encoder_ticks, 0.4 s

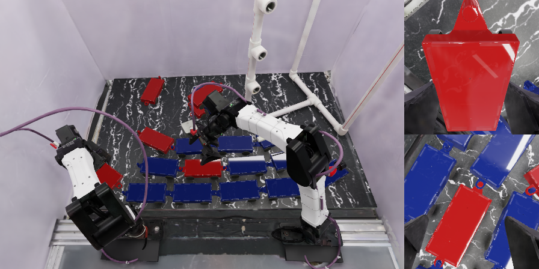R joints 44 115 98 -50 -52 -65, 243 91 157, -39 73 -57, 87 49 3, 91. L joints 39 68 49 -48 -4 -18, 185 455 115, 26 31 -91, 84 -54 6, 71. Camera -175 15 939, 53 6 -84, 4 -100 -5
2549,3360,3161,1477,1451,1314,91,2492,2816,2610,1497,2002,1840,71

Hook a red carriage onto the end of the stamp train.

2539,3358,3182,1264,1401,1114,92,2497,2873,2568,1582,2025,1886,58
